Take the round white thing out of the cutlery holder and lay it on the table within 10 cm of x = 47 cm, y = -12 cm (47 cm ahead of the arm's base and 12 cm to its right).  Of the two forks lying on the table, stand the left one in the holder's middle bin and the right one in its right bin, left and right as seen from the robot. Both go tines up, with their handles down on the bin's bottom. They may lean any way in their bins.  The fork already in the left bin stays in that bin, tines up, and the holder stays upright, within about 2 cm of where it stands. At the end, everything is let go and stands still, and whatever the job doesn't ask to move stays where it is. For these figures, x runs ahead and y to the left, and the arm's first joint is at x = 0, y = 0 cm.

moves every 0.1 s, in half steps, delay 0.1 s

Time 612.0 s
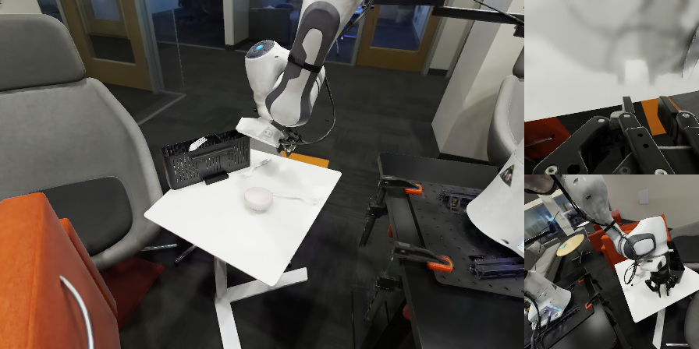C537 R521623441522595522422504563030e558474370

R439490499458498544500
R439496495459498543500
R441500494459498541500
R457498496471500529500
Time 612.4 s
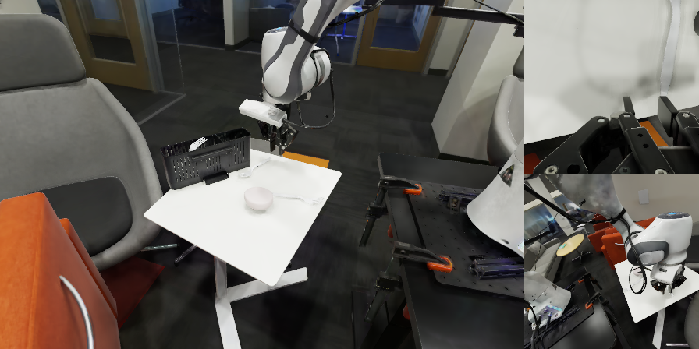C537 R515623442503600499422503562030e568471388

R460502497474500526500
R461506495475500523500
R459510491472500522500
R468510496481500517500
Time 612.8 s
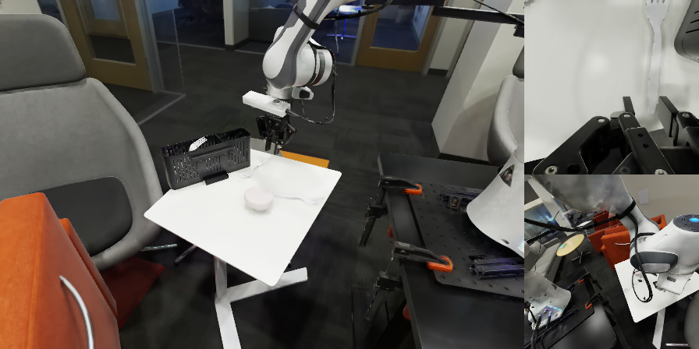C537 R510623441490598485421501561030e576473398

R471508503481502517500
R470508502481502517500
R467506499477502518500
R468506500477502518500
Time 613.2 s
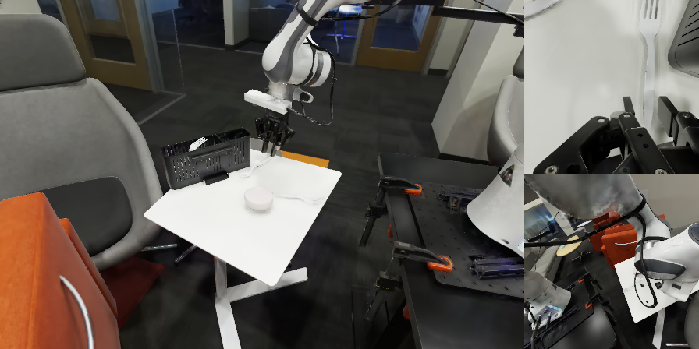C537 R508624440482595476421501561030e580476404

R476506504484502513500
R481504506490502508500
R484502504495502504500
R483500501
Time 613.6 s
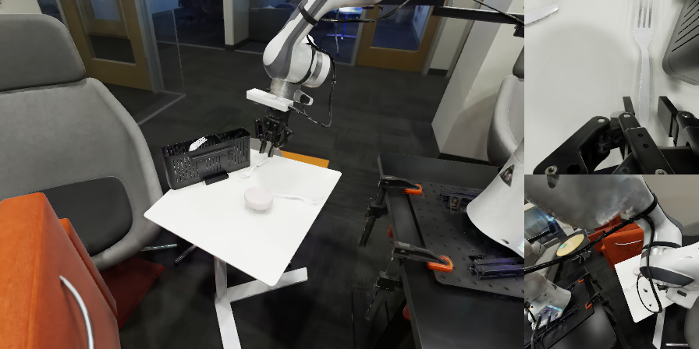C537 R506625440477592469420500561030e583479408

R485498500
R487498501
R493498503
R497500503
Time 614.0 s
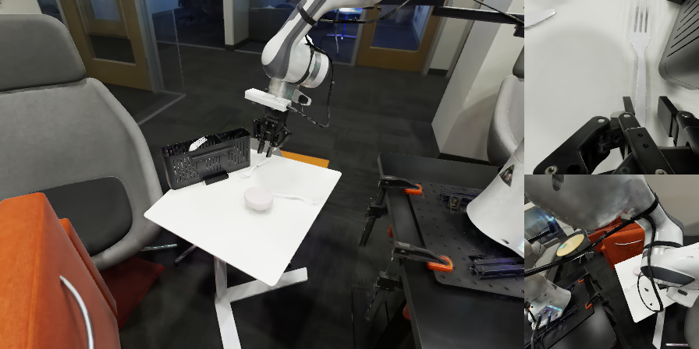C537 R505625440476592468420500560030e583480409

hold
hold
hold
hold
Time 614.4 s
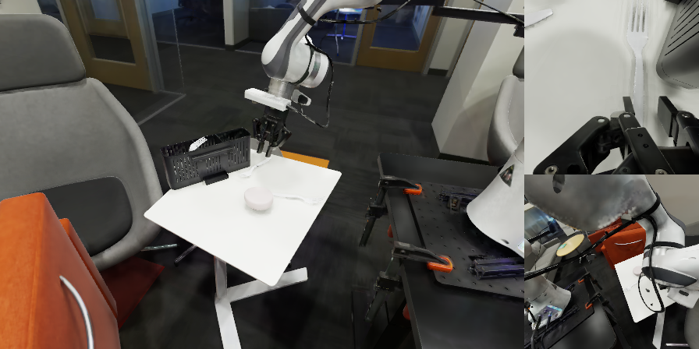C537 R504625440476591468421500561030e583480409

hold
hold
hold
hold
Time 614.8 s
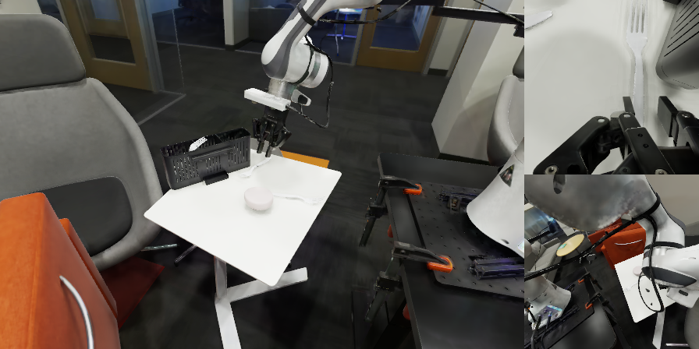C537 R504625440475591468421500561030e583481409

hold
R499510498
R498520496500502500500
R498526496
R497530497
R494530502
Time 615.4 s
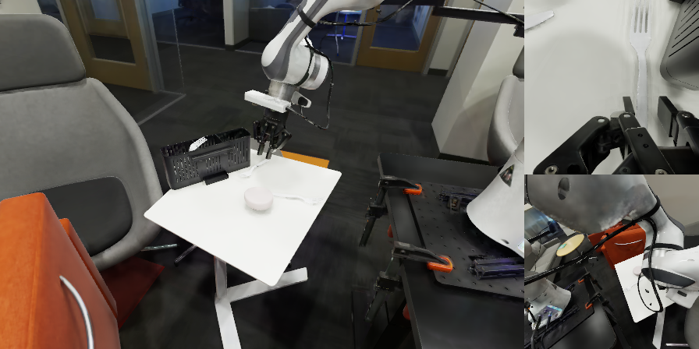C537 R505627439476591467421502562030e583482410

R492528506
R492524508
R492524508
R492524508
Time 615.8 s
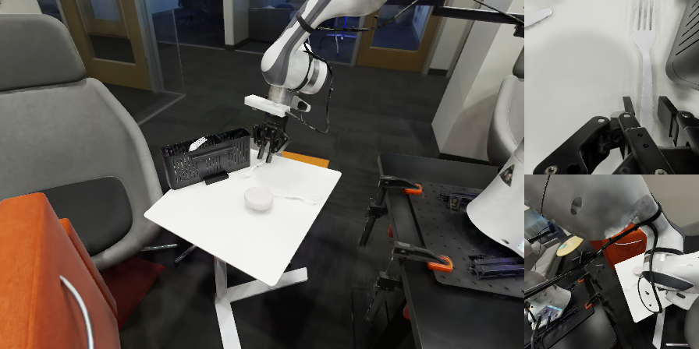C537 R505630438476591466422503562030e583484411

R492520508505500502500
R493516509507500501500
R493512509507500501500
R493508509507500501500
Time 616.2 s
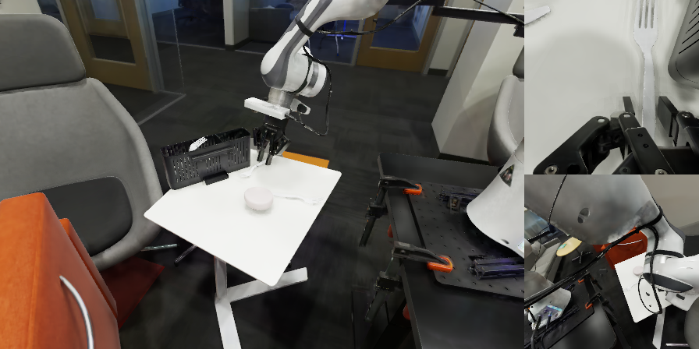C537 R505632438476591465422503562030e582485411

R493508509507500501500
R495508509507500501500
R496508506507500501500
R499506503
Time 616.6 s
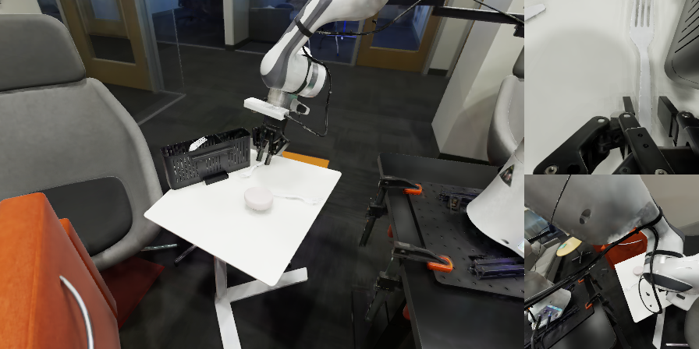C537 R504632439475591467422502563030e582486411

R501504502
R504500500
R507500501
R507500501
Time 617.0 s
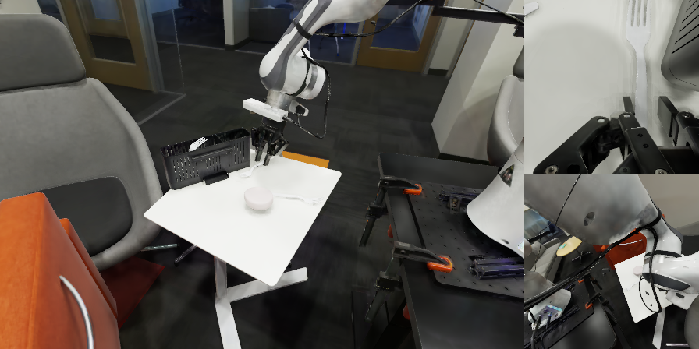C537 R503633439475591468422500563030e581486411

R506500500
R506500500
R506500500
R506500500
R506500500
R506500500499498498470
R506500500499498498470
R504500500500500500474
R501500497498500501484
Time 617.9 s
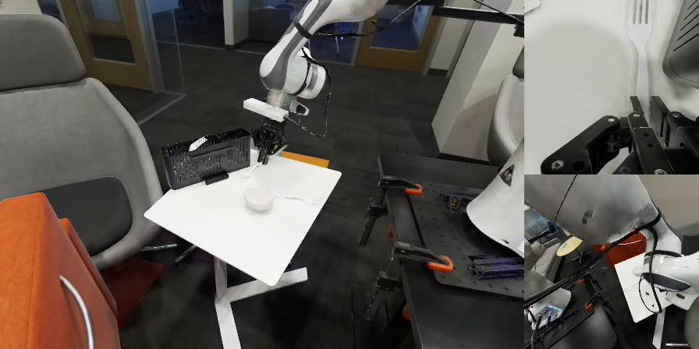C537 R504632440475592469422500562014e581486411

R500500500500500500489
R500500500500500500489
R500500500500500500489
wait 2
R500498500
R506490500
R510484498
R536482492
R555478486
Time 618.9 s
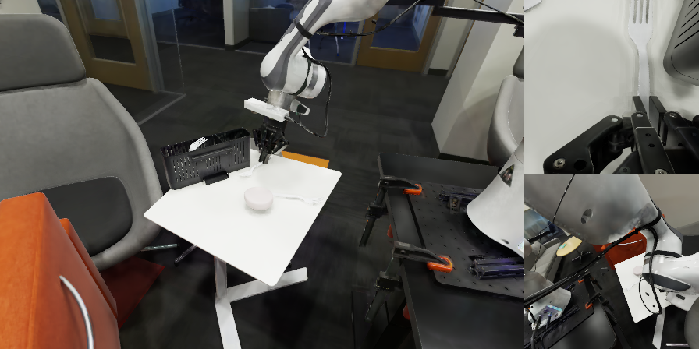C537 R505632440476592469421500562012e582485411

R552478485
R553480482
R546482481
R537482480
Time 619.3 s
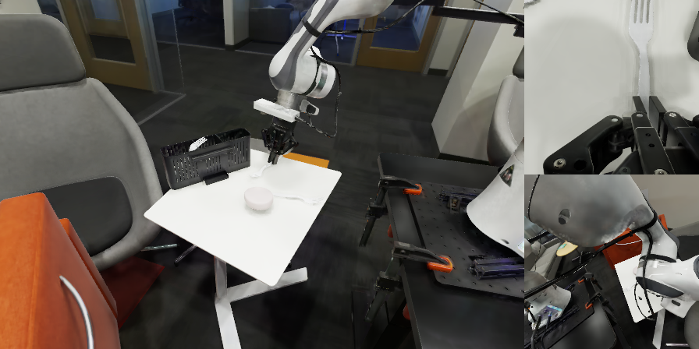C537 R513632440477592469421501562012e584482411

R531484481
R523484482
R515484483
R511486485
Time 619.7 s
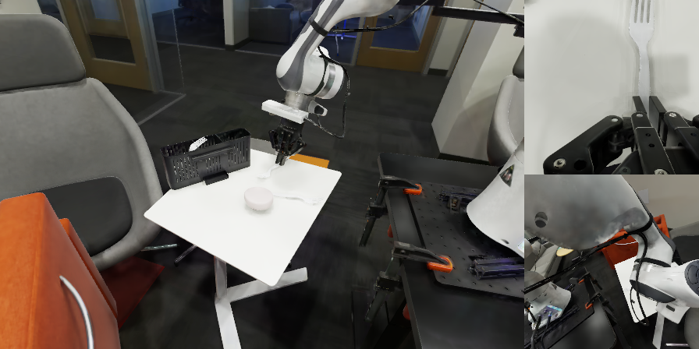C537 R518632438477592470421501562012e587480411

R509490485
R509492485
R511494485
R507494486
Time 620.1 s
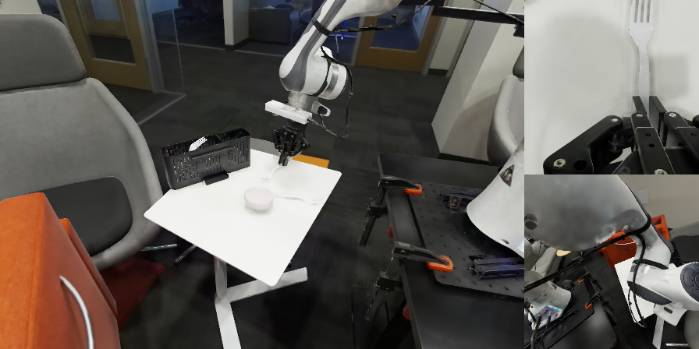C537 R520632438477593470421501562012e588479411

R505494485
R501494487
R499494487
R499494487
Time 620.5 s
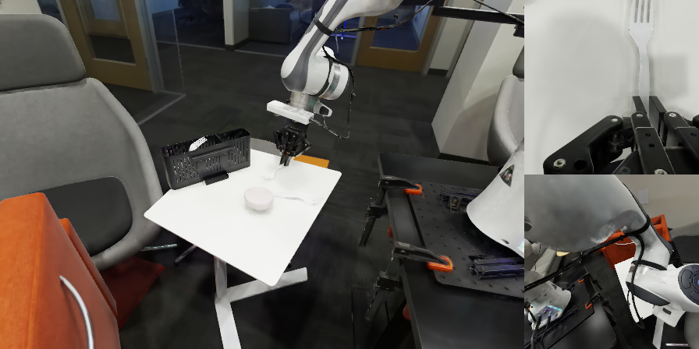C537 R521632438477593470421500562012e588479411

R499494487
R497494488
R496494491
R493494494
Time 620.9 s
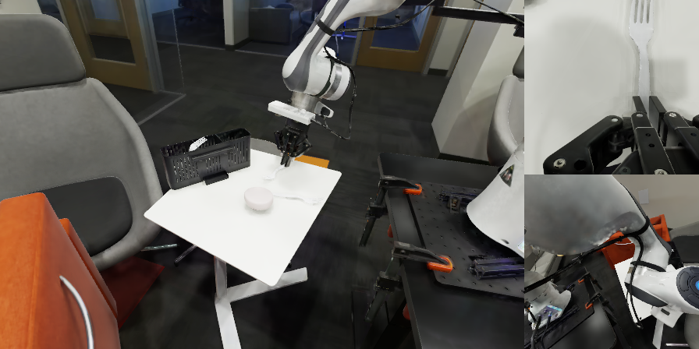C537 R522632437476592469421500562012e589479412

R493494499
R493494503
R493494505
R496494506
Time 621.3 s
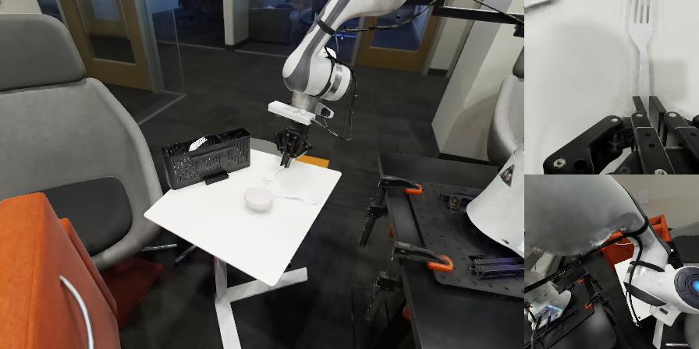C537 R521632435475592468422501562012e590479412

R497496508
R498498505
R499500503
R499500503
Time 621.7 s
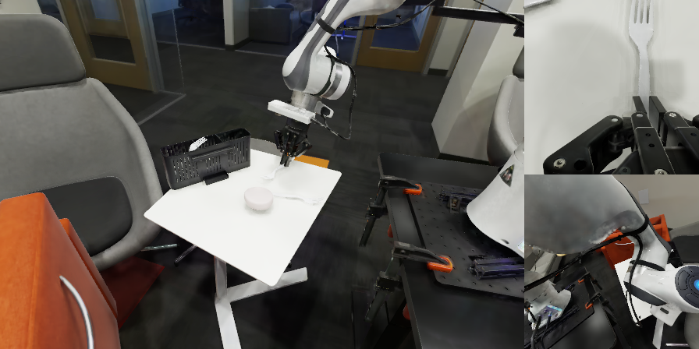C537 R521632436475592469422500562012e590478412

hold
hold
R499502503500500500525
R499502503500500500525
R499502503500500500524
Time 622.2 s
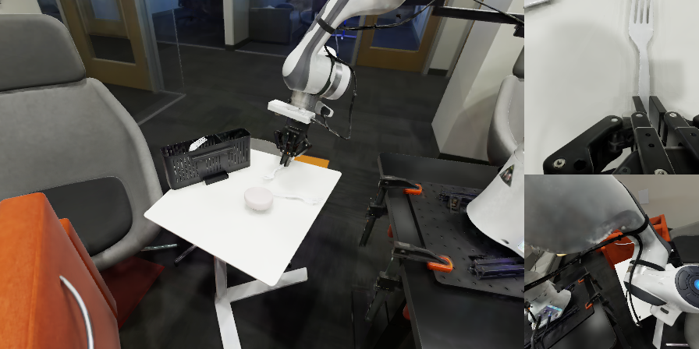C537 R521631436475592469422500562017e590478412

R499502503500500500514
hold
hold
hold
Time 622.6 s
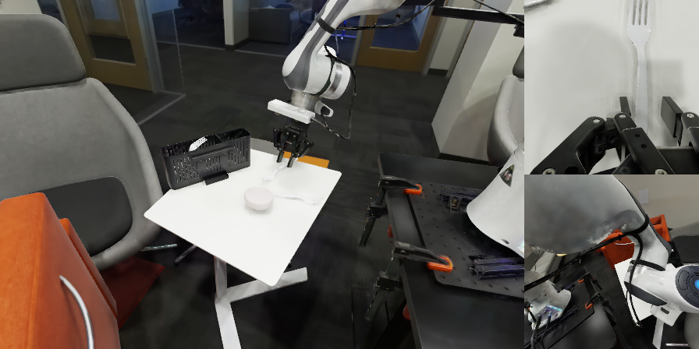C537 R521631436475592469422500562037e589478411

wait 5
R499494498512500488500
R498486496524500479500
R495476493537500469500
R495462487544500464500
R499454481547500463500
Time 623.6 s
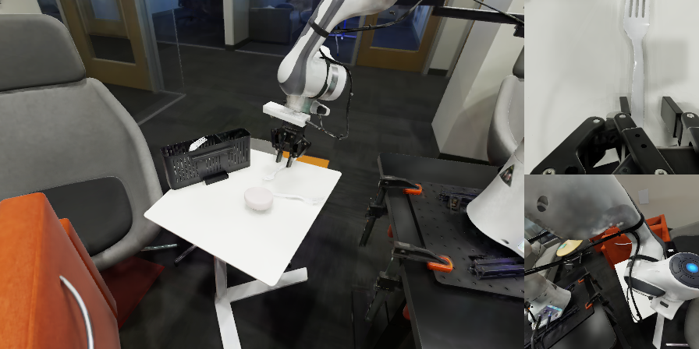C537 R520632437483596478421500562037e582476405

R504452479547502463500
R509456479546502466500
R509462479546502466500
R508472477544502466500
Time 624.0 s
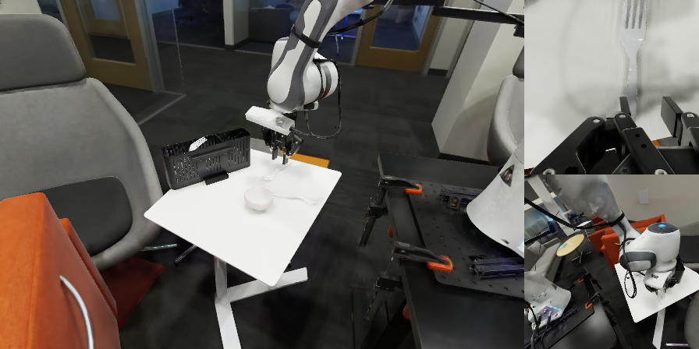C537 R517627435502600501421501562037e567471385

R506478478544502466500
R512490482530502474500
R514500488529502475500
R517504495529502475500
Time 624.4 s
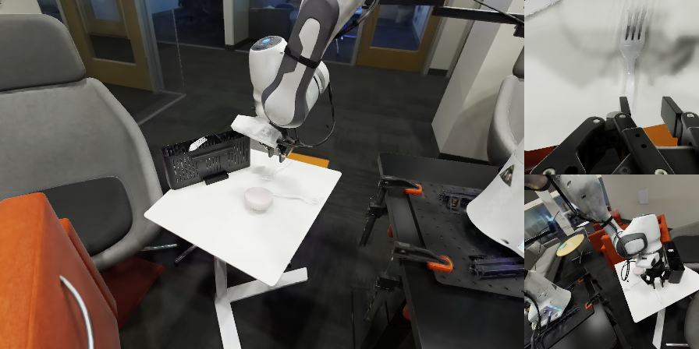C537 R514622431514597520421499561037e557471364

R520504500528502473500
R509504496530502472500
R502504495530502472500
R500504496532502472500
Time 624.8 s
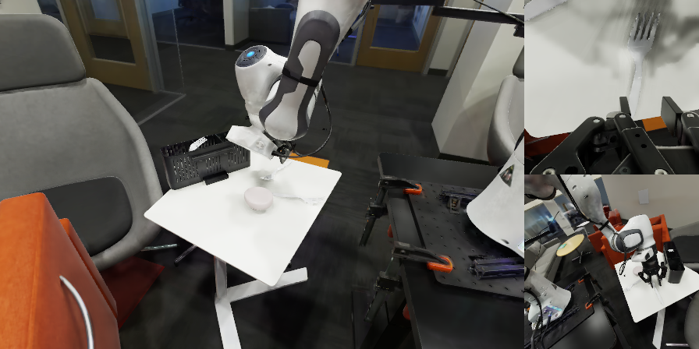C537 R515621429524592532421499562037e553475352

R503506503526500478500
R506508508517500484500
R511508515511500489500
R515506520506502493500
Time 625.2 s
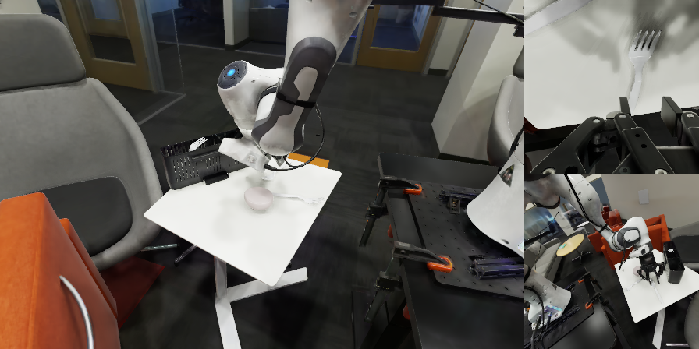C537 R514622427531586541421499561037e550480343

R516502517504502494500
R515502511504502494500
R511504506
R505506502
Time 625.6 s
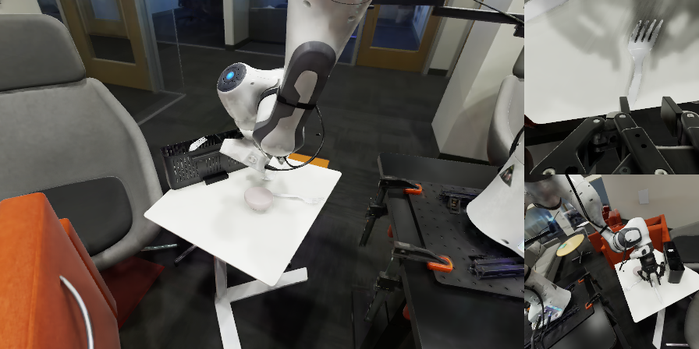C537 R515621429533584543421499562037e550481343

R502506499
R499506498
R498504496
R498504494
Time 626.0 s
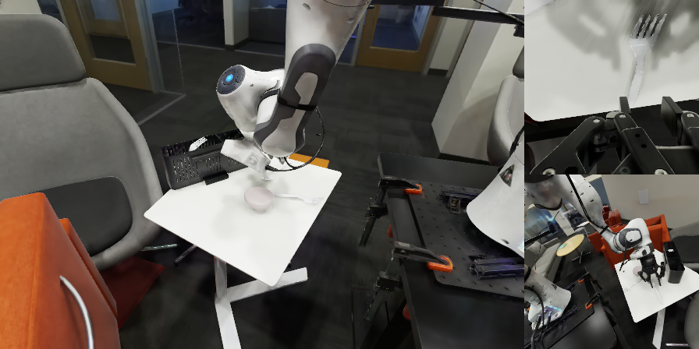C537 R516622430534583544422500562037e549482343

R500502496
hold
hold
hold
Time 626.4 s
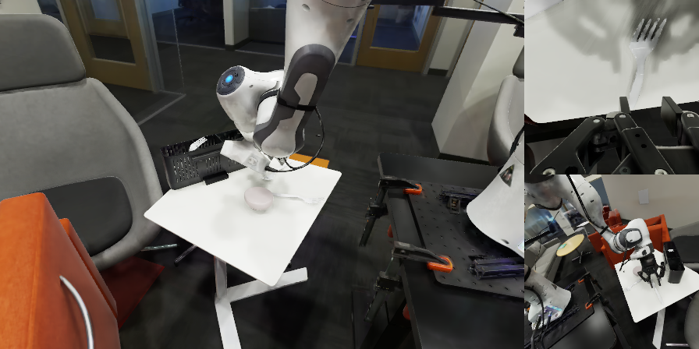C537 R515622429534583543422500562037e549482343

hold
R499514498498498501490
R500526500498496501490
R498534501498494501493
R496536506
R493534509
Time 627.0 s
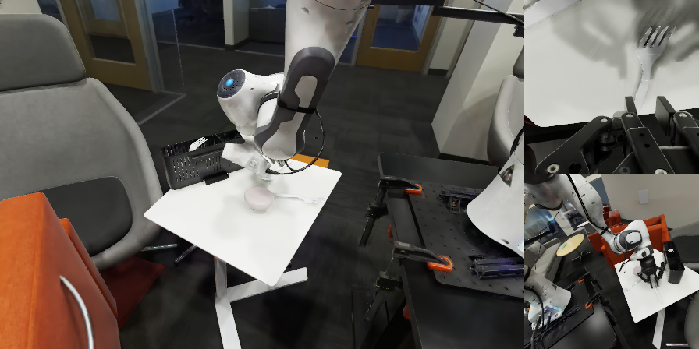C537 R516625428535584542422501562026e549483344

R491532510
R490530508
R490526508
R490524508
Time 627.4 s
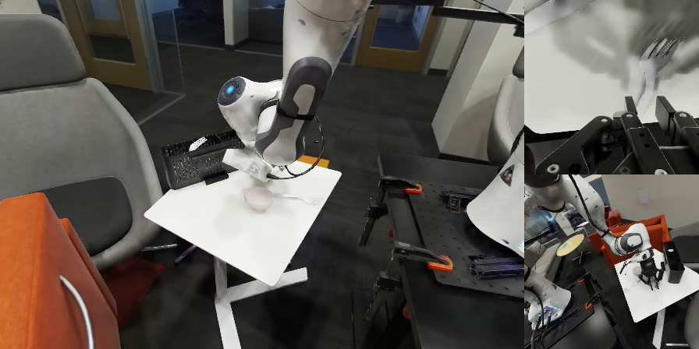C537 R517628428535583542421502561026e548485345

R490526508
R490522506
R490518506
R490512506
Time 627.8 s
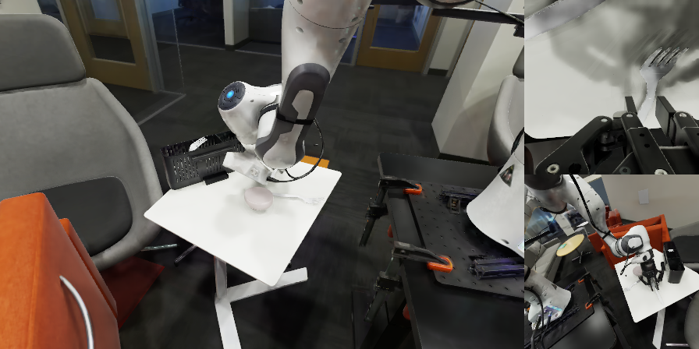C537 R517630429535583542421502561026e547487345

R490510506
R493508505
R497506503
hold
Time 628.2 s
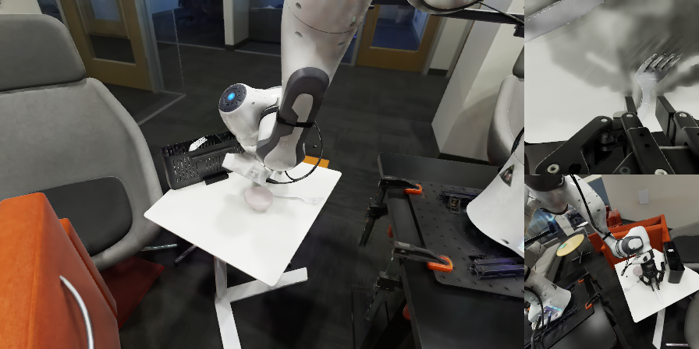C537 R516632429533584543420501560026e546488345

hold
hold
hold
hold
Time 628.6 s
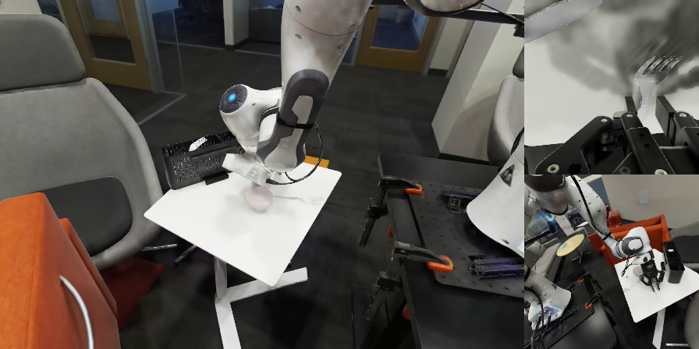C537 R515632429533584543420500560026e546489345

R500498500500500500474
R502498499500500500474
R502498499502500499477
R502498499501500497488
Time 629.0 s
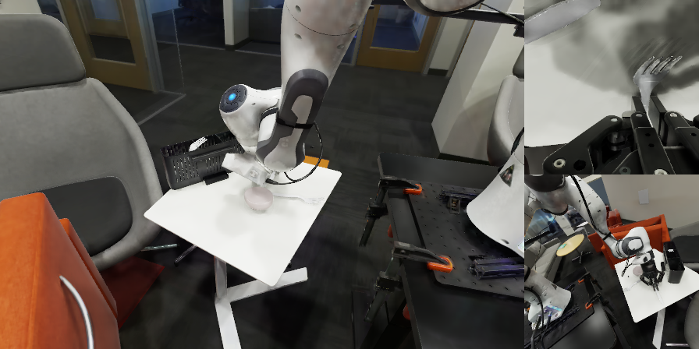C537 R515632429533584543420500561010e546489345

R502498499501500497493
R502498499501500497493
R502498499501500497493
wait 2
R503498501
R503498501
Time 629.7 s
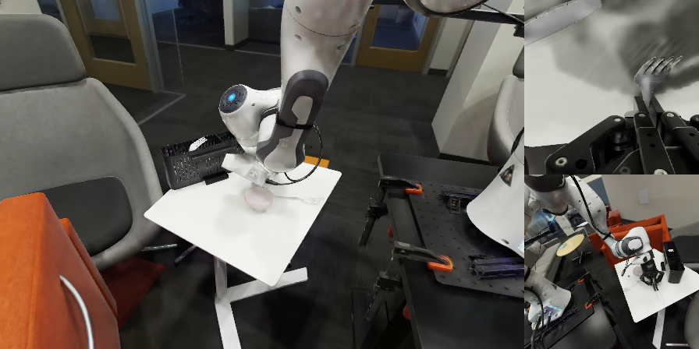C537 R515632429533584544420500560008e546489345

R503480501
R503462501
R500436500
R500416496
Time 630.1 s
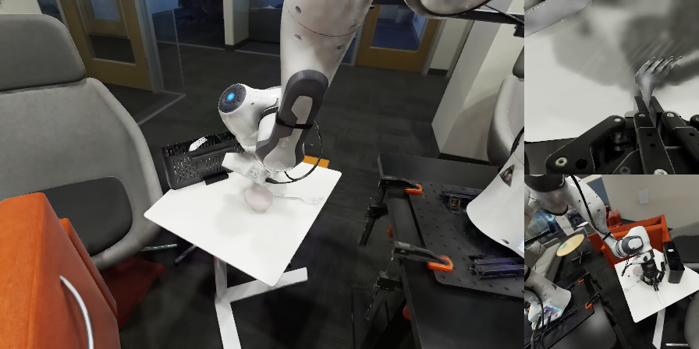C537 R515630430534583545420500560008e546488344

R504428490
R511448485494500500493
R516470482492498501493
R517484484494498500493
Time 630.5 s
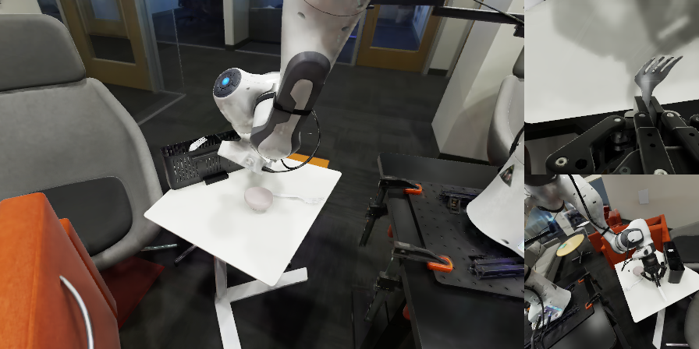C537 R513622431534583545421499561008e548484343

R516488487494498500493
R514488488
R509488490
R504490490
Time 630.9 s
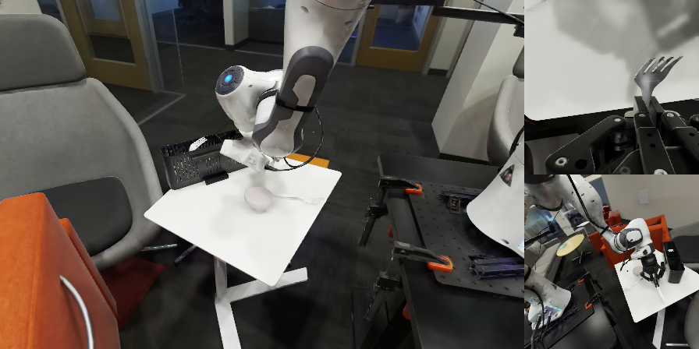C537 R515622430534583544421500561008e549482343

R500494494
R497500497
R496506500
R496508502
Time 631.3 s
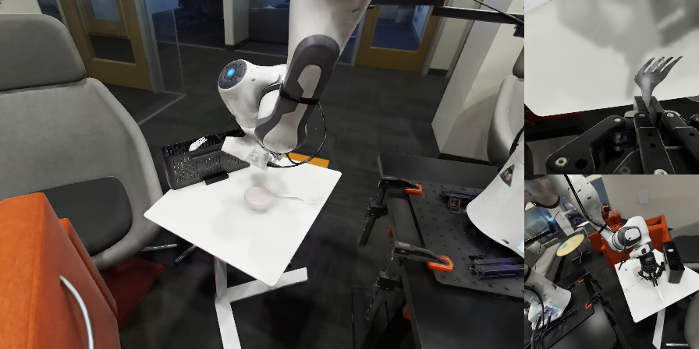C537 R516620429534584543421501561008e550479343

R497508503
R498506505
R499506507
R498504505
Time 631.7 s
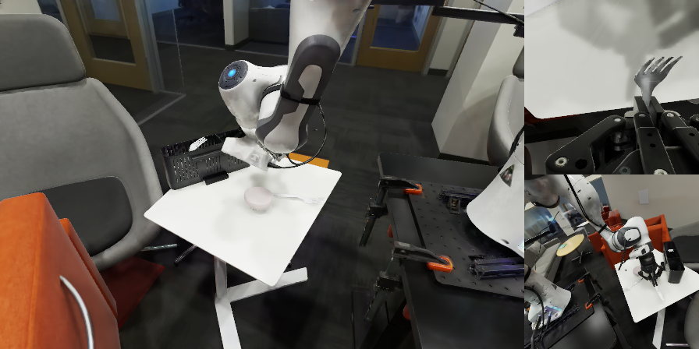C537 R516620429533584543420500560008e550479343

R498504505
R497502503
R496502502
R496502502
R493480505495486493493
R492458506486474488493
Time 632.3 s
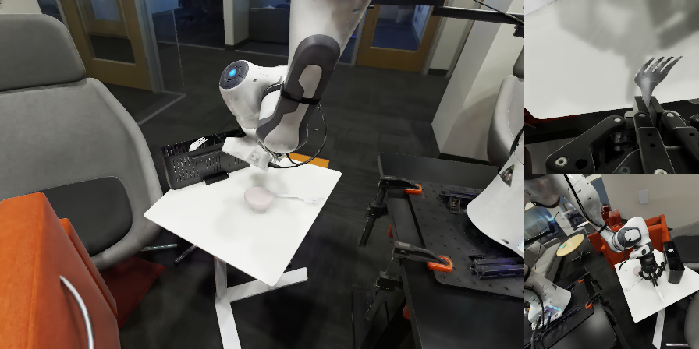C537 R516620429533584543420501560008e551479344

R490438506479464485493
R492420506473460483493
R496410500470460480493
R501406493467460479493
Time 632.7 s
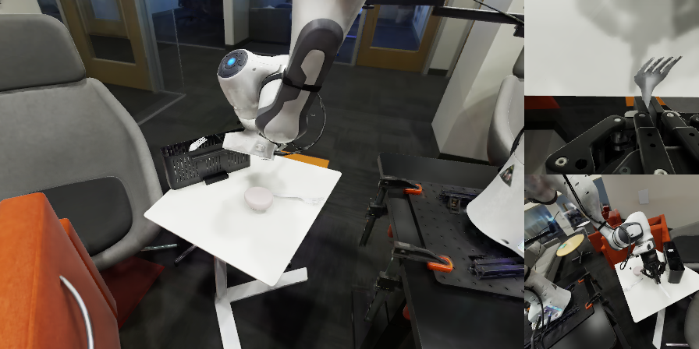C537 R513615432530585543411510544008e553475347

R505406487467458479493
R506408484467458479493
R509410485467458477493
R511414485467458477493
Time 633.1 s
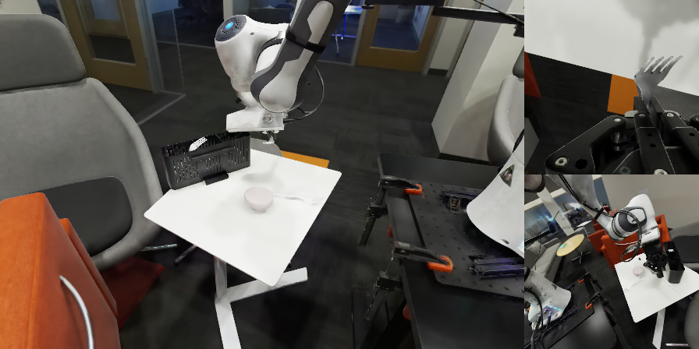C537 R511603433529588538405522521008e560465353

R509414485468458476493
R504414490468456476493
R501416491470456476493
R497416493470456476493
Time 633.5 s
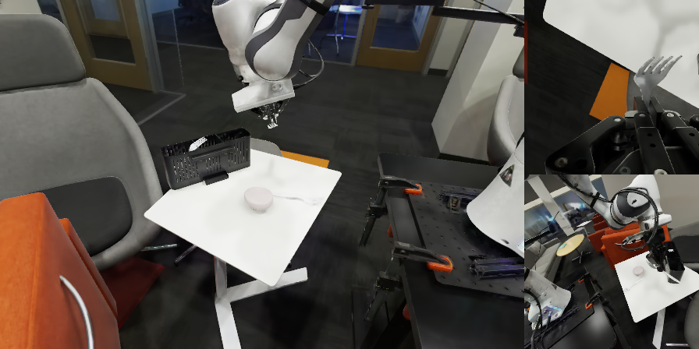C537 R510591433530590532406533496008e566458357

R494422496471456477493
R493426499471456477493
R493440499470456476493
R494454496470458476493
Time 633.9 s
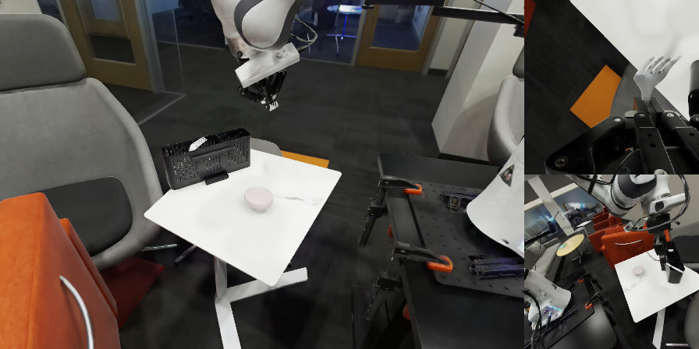C537 R508580434532591528413539470008e571455361

R491464495468458476493
R491472493468458476493
R487478495467458477493
R481484495467458477493
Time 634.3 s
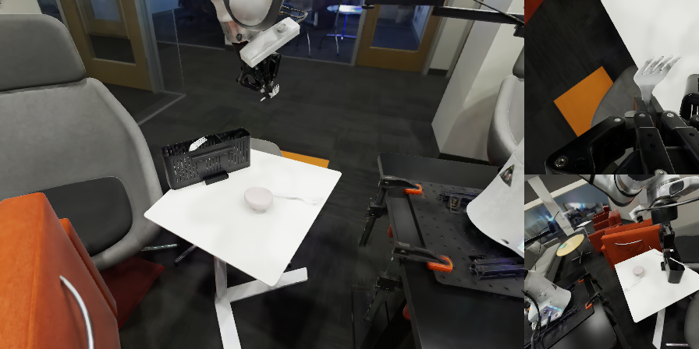C537 R507574436535590525427543447008e572455363

R475492497466458475493
R472498501466458475493
R468504500468458474493
R466508501468458476493
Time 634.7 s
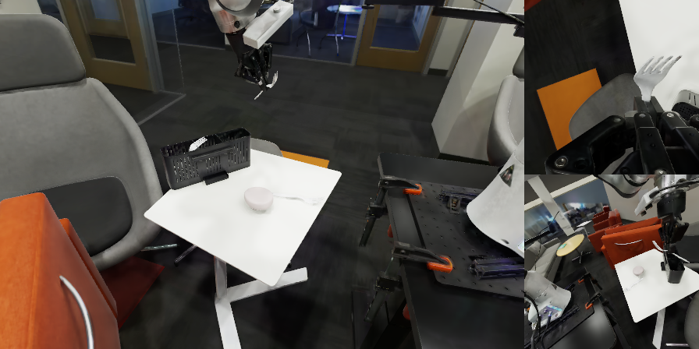C537 R504570438539590521446541427008e570457366

R466512501467458477493
R464514502466458475493
R464516502466458475493
R461518501467460477493
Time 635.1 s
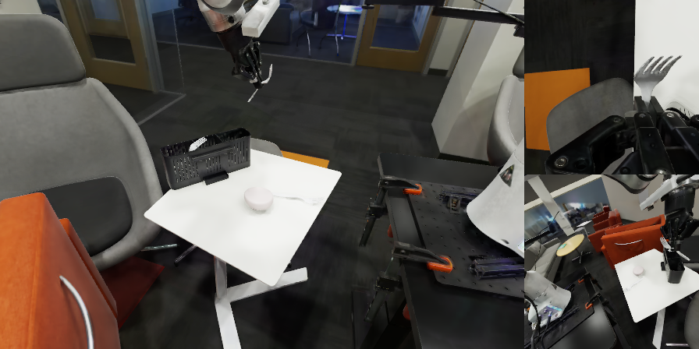C537 R501570441544588519468535412008e565463370

R462524498467458477493
R464528496467458477493
R469534493468458476493
R475538491468458476493
